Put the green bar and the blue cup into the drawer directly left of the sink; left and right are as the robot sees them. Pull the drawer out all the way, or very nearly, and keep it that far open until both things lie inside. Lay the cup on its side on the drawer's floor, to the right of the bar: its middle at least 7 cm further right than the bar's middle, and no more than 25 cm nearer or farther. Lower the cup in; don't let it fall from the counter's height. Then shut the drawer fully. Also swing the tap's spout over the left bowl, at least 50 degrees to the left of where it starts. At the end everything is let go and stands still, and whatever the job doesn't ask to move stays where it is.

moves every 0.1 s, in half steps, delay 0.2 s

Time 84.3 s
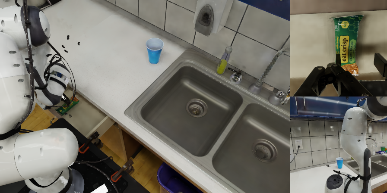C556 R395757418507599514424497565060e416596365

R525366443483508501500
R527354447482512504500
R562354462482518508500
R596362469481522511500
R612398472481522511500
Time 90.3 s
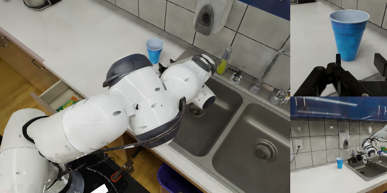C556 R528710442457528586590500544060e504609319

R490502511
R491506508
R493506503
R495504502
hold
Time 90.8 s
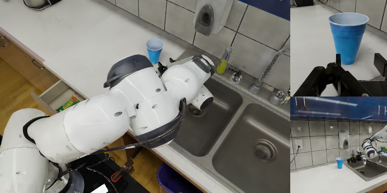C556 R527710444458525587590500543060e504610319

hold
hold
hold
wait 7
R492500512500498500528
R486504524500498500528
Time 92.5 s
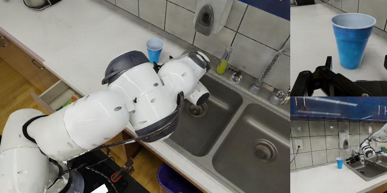C556 R523710449458527586590500544087e503610323

R494524546
R495524544502504504500
R497524543502504504500
R495522544502504505500
R495520544502504505500
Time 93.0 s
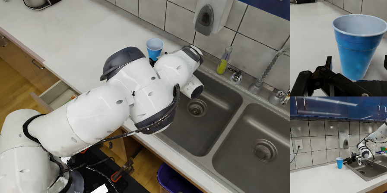C556 R518712457457528586589499545087e501612328

R500518535502504505500
R500518530502504505500
R501516528502506505500
R501514528502506505500
R503512523502504504500
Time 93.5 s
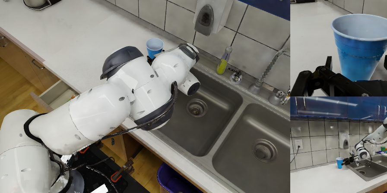C556 R516714462457528586589499545087e500615332

R502512523
R502512523502504504500
R500514524502504505500
R500514524502504505500
R503512521502504505500
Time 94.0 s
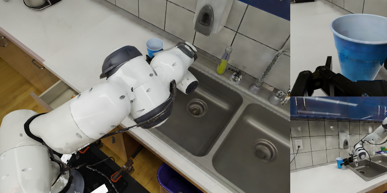C556 R514715465457528586589499545087e500616334

R507510516502506505500
R510508513502506505500
R509508511502506505500
R508508509502504505500
R508508509502504505500
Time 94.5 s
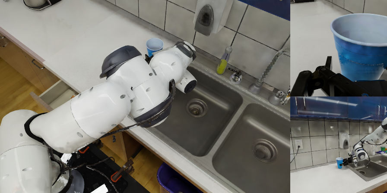C556 R514716466457528586589499545087e499617335

R508508508
R507504506
R505502502
hold
R501498497
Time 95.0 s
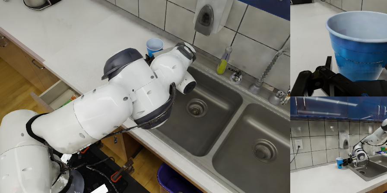C556 R514717468458526587590500543087e500620335

R497496497
R495498498
R494500496
R496500495
R497500497
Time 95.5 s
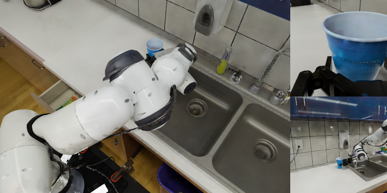C556 R515717468458525587590501543087e501621334

R498500496
hold
R498498496499500498460
R498498496499500498460
R498498496499500498460
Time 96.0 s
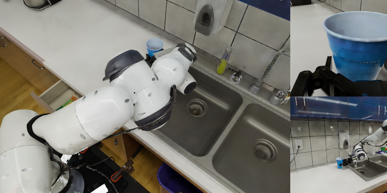C556 R515717468458526587590501543086e501621334

R498498496499500498460
R498500496499500498460
R497500497499500498460
R497500497499500498460
hold
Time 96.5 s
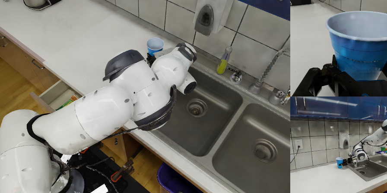C556 R515717468458526587590501543070e501621334

hold
hold
hold
R499482498499492494490
R498464496498486486490
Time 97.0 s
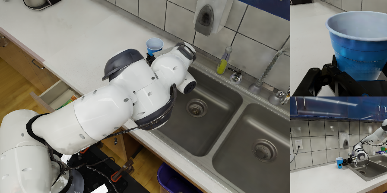C556 R514717467458527587590500543070e500619334

R487442490494474476490
R475428483491466469490
R450440470487460464490
R429456459484458463490
R412480449485458465490
R404496442485458465490
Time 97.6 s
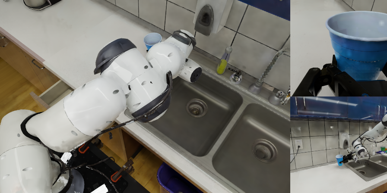C556 R513707466452537579581485556070e497610335

R425504450489468474490
R427508449490470472490
R426510447489468470490
R439510457491472474490
R433508457492470471490
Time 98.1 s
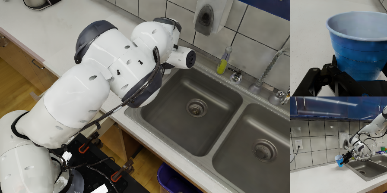C556 R498706458445552565564476573070e489597336

R427506453490468467490
R441506460492474473490
R433504457492470471490
R429504453492466466490
R442504462492472473490
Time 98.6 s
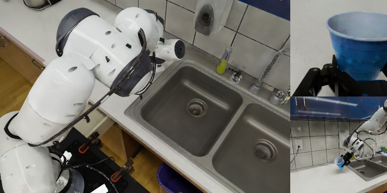C556 R487707451445565553546471584070e482588336

R436504458492470471490
R430504454492468466490
R444504461492472473490
R434502459492470471490
R431502456493466468490
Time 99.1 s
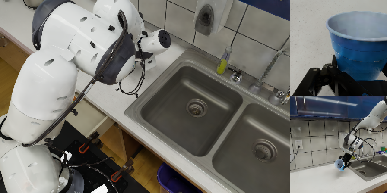C556 R475708443449576540526469592070e473580337

R444502463493472475490
R437502460492470471490
R431502458491468469490
R443502466493474475490
R434500464492474473490
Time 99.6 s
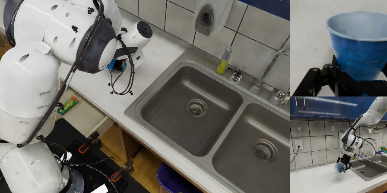C556 R464709436457586528504471595070e463574336

R431500458491470469490
R443500466491476474490
R436498465492474471490
R430498461491472469490
R444500468493476475490
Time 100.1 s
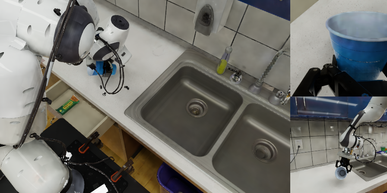C556 R452710429469593518483476596070e453569336

R435500465492474473490
R431500463492470471490
R445500470493476475490
R435500467492474473490
R432500464492470471490
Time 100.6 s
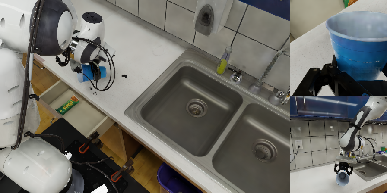C556 R441711422483598508463486592070e443566334

R444500472493476475490
R437502466492474473490
R435502461491470469490
R451502467491476475490
R447508460490474472490
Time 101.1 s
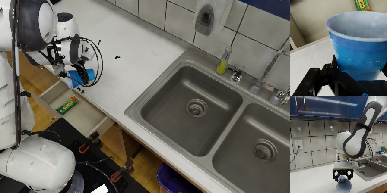C556 R430711415499600503447497585070e435564332

R452510456490472467490
R464510463491476474490
R466514463491478475490
R478516466491478475490
R484518468493480475490
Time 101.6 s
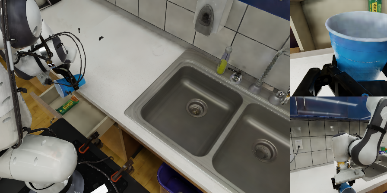C556 R420713407514599500434509575070e430563331

R485518472494482476490
R487516481495486483490
R490516487495488485490
R492516492496488486490
R492516492496490486490
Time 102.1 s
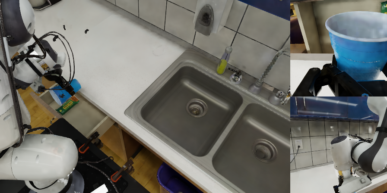C556 R417716401525597499429519567070e427563331

R492518492494490487490
R490520493494490487490
R490520493494490487490
R490518498497492488490
R493516503499494492490
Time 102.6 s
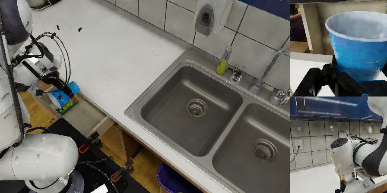C556 R416717398530595499427524564070e425563331

R496512506498494495490
R497510508498496495490
R498510510498496495490
R497510508498496495490
R496510511498496495490
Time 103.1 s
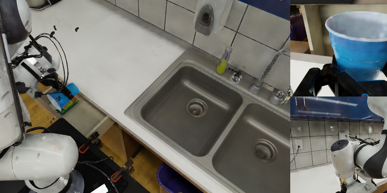C556 R415718396532595499426525562070e425564332

R496508511
R496504511
R497502508
hold
hold
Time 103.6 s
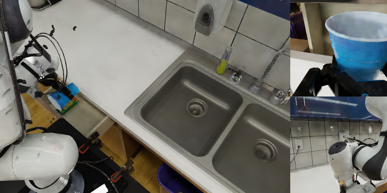C556 R415719397534594499425528561070e424565334

hold
R500498496
R500498496
R500498496
R500498496
R500498496
R501498497
R501498497
R505514496
R508530494
R510546493
R511558495
